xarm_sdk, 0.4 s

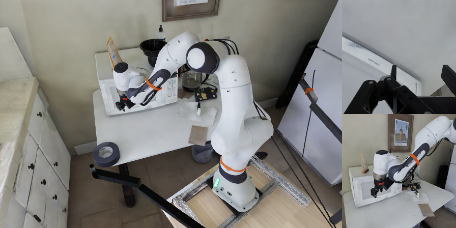R 659 186 219, 29 -11 -95, -19 97 -17, 70. Camera -293 542 1059, 60 -42 -68, -58 -82 0
arm.set_servo_cartesian([658.6, 185.7, 218.8, -169.8, 14.8, -166.2])
arm.set_gripper_position(681)

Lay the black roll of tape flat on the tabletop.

arm.set_servo_cartesian([623.6, 242.5, 195.9, -174.3, 9.2, -169.2])
arm.set_gripper_position(679)
